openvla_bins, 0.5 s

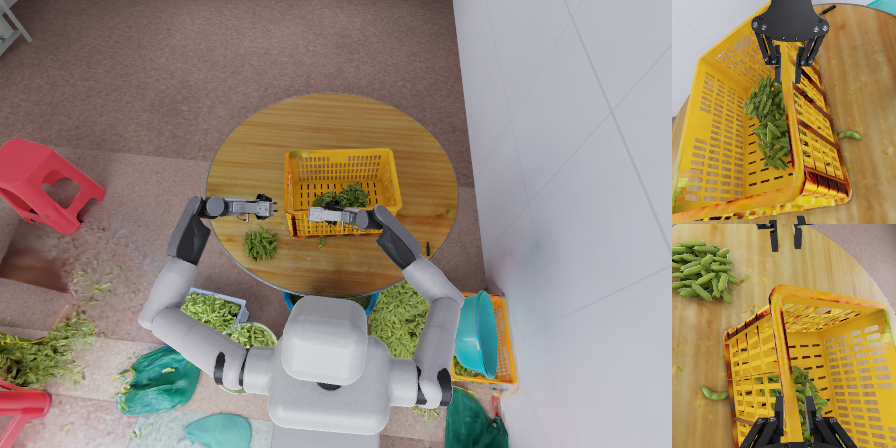R -41 -46 1255, -55 -13 82, 13 -99 -7, 18. L -224 -61 1257, 60 -4 80, -4 100 8, 18. Camera 1309, 2 -51 -86

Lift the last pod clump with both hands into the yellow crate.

114 142 124 120 128 132 64 112 141 125 121 128 127 64
